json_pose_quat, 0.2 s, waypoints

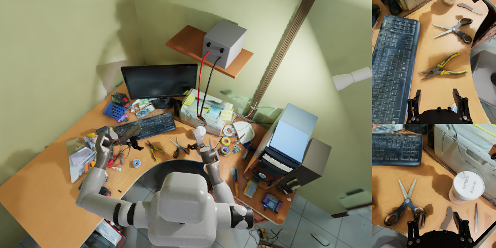R 508 -70 100, 63 25 -73, 38 -92 1, 70. L 482 301 129, 29 -51 -81, -88 -47 -2, 70. Camera -113 4 1356, 53 -1 -85, 2 -100 2
{"right": {"position": [0.508, -0.070, 0.100], "rotation": [0.066, -0.913, -0.183, -0.359], "gripper": 0.070}, "left": {"position": [0.482, 0.301, 0.129], "rotation": [0.150, 0.814, -0.493, 0.267], "gripper": 0.070}}

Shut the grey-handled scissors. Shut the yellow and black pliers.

{"right": {"position": [0.513, -0.044, 0.092], "rotation": [0.072, -0.914, -0.201, -0.344]}, "left": {"position": [0.486, 0.296, 0.125], "rotation": [0.150, 0.795, -0.536, 0.241]}}
